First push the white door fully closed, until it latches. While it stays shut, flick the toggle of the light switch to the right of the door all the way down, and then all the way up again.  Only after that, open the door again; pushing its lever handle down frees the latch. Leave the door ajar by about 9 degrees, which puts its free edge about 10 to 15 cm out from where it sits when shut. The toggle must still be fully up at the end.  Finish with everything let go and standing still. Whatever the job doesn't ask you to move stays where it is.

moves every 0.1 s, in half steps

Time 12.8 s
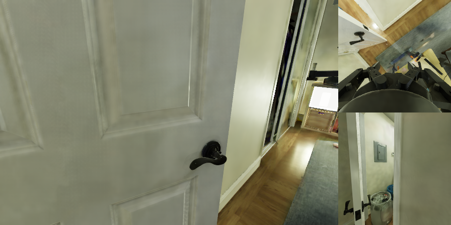C518 R602511331499600501599501516085

R488506499503506506460
R476512498505510510460
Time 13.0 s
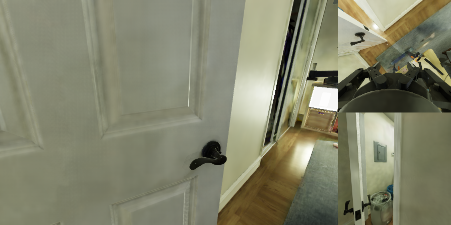C518 R601511331497600503599503514075

R445530495508522521460
R425546491511530529460
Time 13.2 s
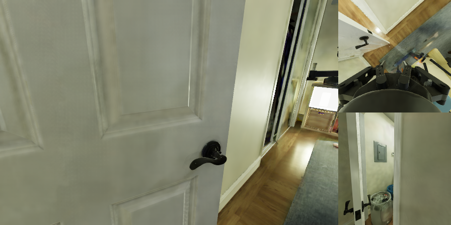C518 R596514332490599506599509507047

R394564488516542543460
R378572489518546546460
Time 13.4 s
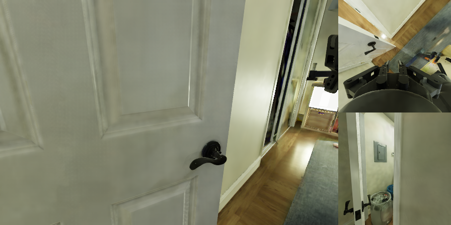C518 R586518331478597514597523495019

R367578492521554554473
R365578497519556554489
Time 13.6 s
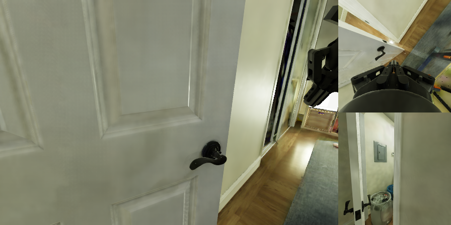C518 R573524331465590526590540481002

R368578504522558558500
R369576512521558556500
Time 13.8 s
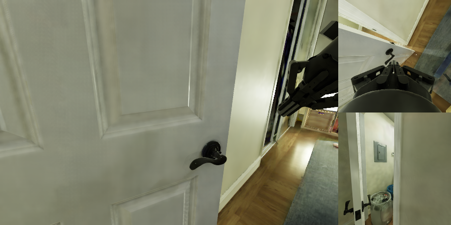C518 R561530333455580540576558470001

R382570523521556554500
R390564530519556552500
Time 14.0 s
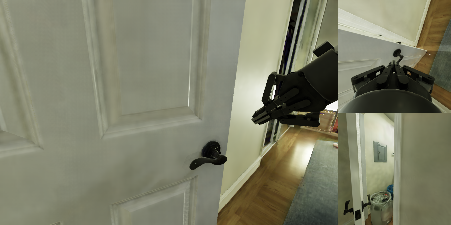C518 R550535336450568554558572463001

R419548538516546545499
R438530542514540539499
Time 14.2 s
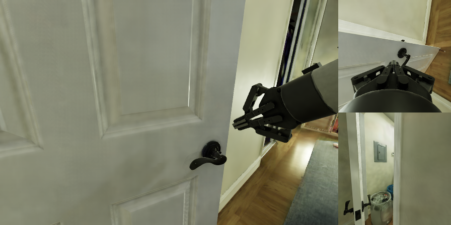C518 R542539339450558564541582459001

R465514537511528527499
R477510528508520519499
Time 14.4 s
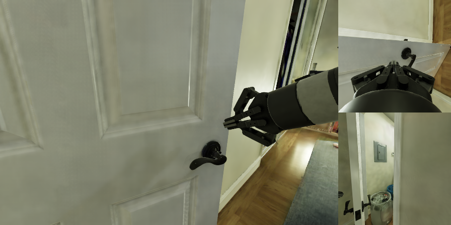C518 R539540343451551571530586459001

R491504513503508508499
R494504505
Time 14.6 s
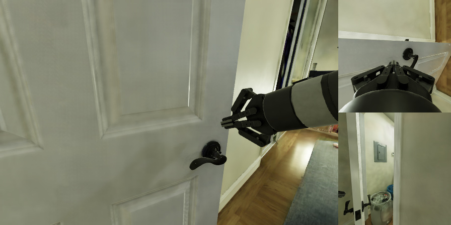C518 R538540344451549572527587459001

hold
hold
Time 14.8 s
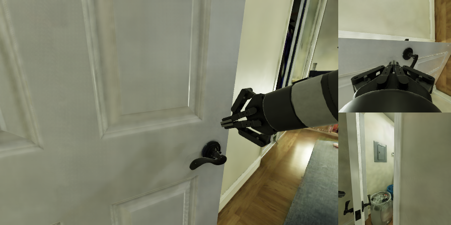C518 R538540344451549572527587459001

hold
R497500508
R493500515
R485498536502498502499
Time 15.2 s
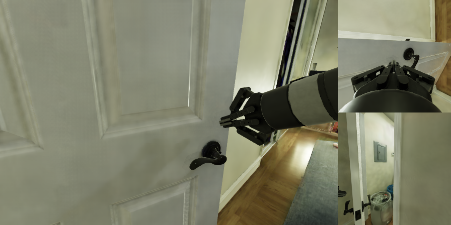C518 R538540346451549572527587459001

R480498548504496502499
R474498565504494504499
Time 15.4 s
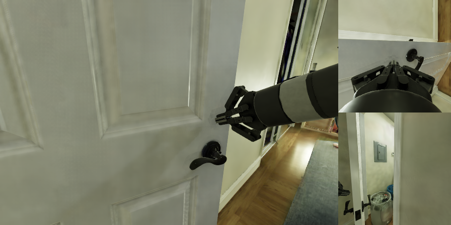C518 R536539350450547572527588461001

R470498567504494502499
R467500573504494504499
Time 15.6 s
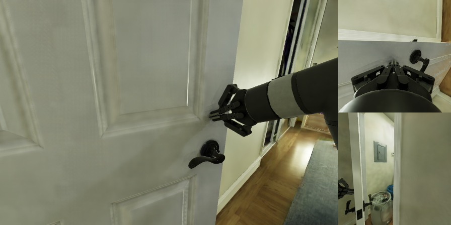C518 R533539356448546572527589462001

R463500576504494502499
R461500576504494504499
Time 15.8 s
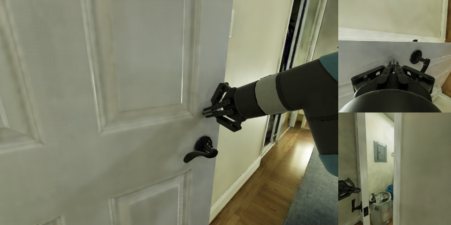C518 R529539363446545571526589464001

R461500572504494504499
R462502568504494504499
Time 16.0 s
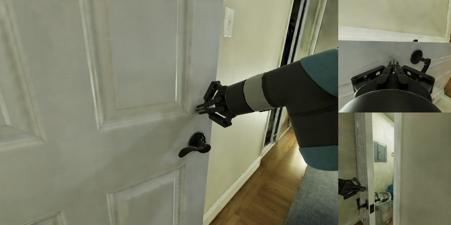C518 R526539369444543571526590466001

R462502568504494502499
R462502564504496502499
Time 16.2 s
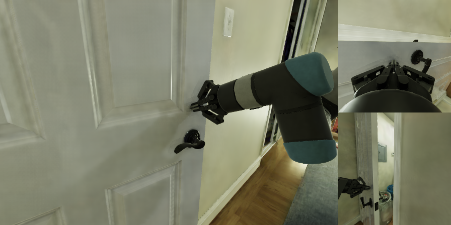C518 R522539375442541570526591468001

R462502562502496502499
R461502558502496502499
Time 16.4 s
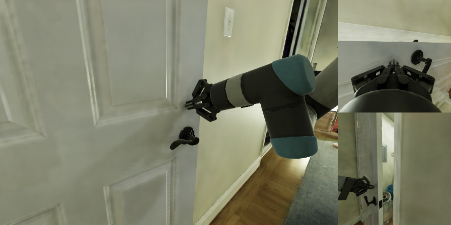C518 R518539380441540570525591469001

R463502558502494502499
R465502553504496502499
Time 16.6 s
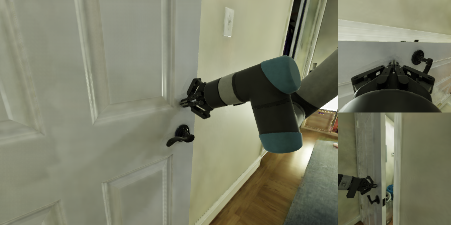C518 R516538384440540569525592470001

R465504552502496502499
R464504548502496502499
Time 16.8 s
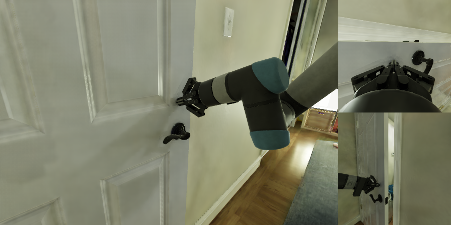C518 R513538388439538569525592471001

R466504545502496502499
R470504541502496502499
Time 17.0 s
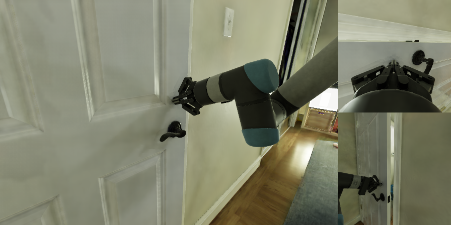C518 R509538393437537568524593472001

R470504541502496502499
R471504539
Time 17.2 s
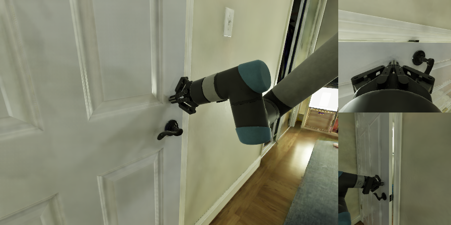C518 R506538396436536568524593473001

R471504537502496502499
R473504533
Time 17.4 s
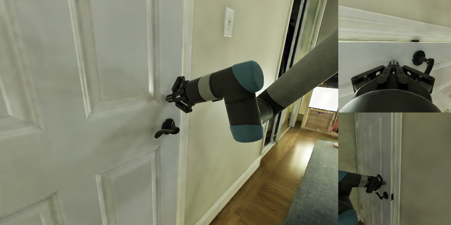C518 R503538400435535567524594474001

R475506532502496500499
R486504521
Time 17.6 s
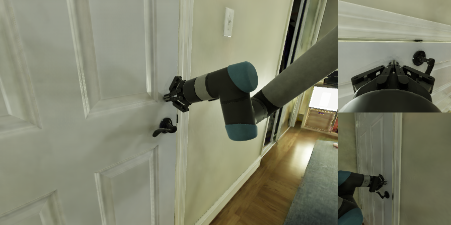C518 R501538402434535567524594475001

R495504511
R500504502
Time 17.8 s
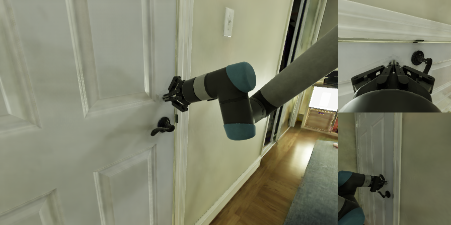C518 R500538403434535567524594475001

R500504502
R500504502
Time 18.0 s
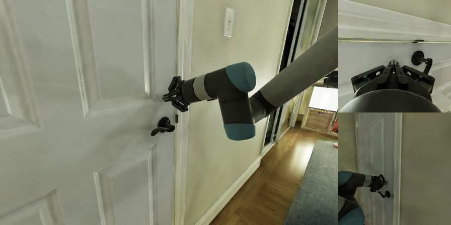C518 R500539403434535567524594475001

hold
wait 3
R516496495500500500533
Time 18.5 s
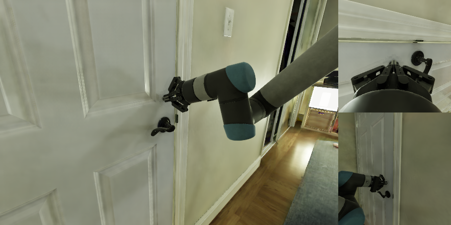C518 R501539403434535567524594475002

R529490489500500500533
R560464492500500500532
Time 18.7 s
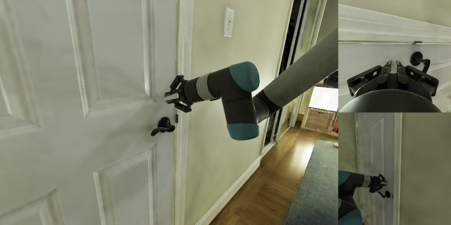C518 R503538402434535567524594475016

R580442501500500500518
R602412521500500500506
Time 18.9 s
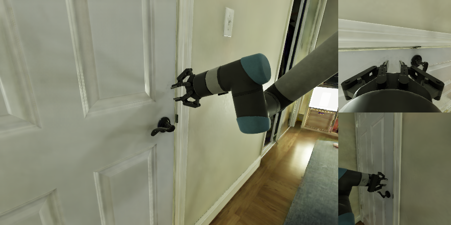C518 R511532403434535567524594475034

R610400536
R611390552
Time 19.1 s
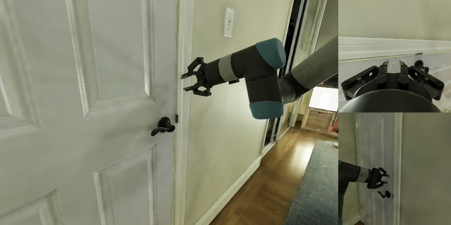C518 R521522407434535567524594475034

R608392558
R602394565
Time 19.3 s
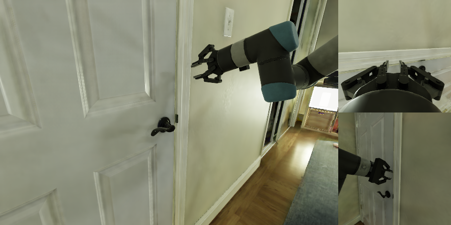C518 R530512414434535567524594475034

R601396569500500502500
R599396573502498504500
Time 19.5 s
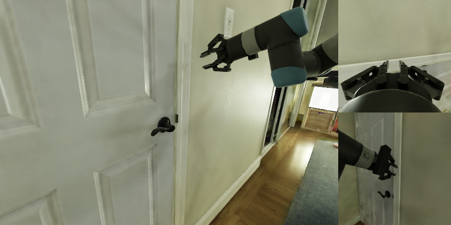C518 R539504420434535567524594475034

R598392577505494506500
R596392581507492505500
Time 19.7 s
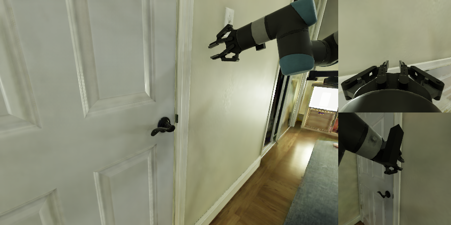C518 R546497426433533566523594476034

R594392586507492505500
R595396590509492507500
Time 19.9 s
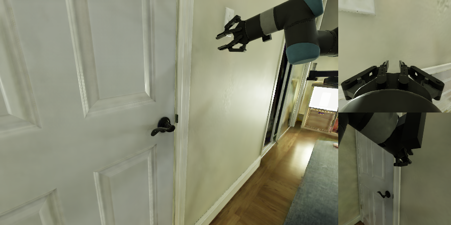C518 R557486436430530565522595479034

R595398592509490509500
R595402596509488509500
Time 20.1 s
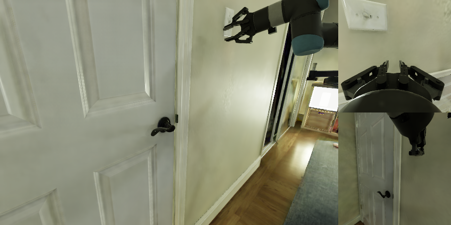C518 R565477445427526563519596482034

R594410600507488507500
R590424600507490507500
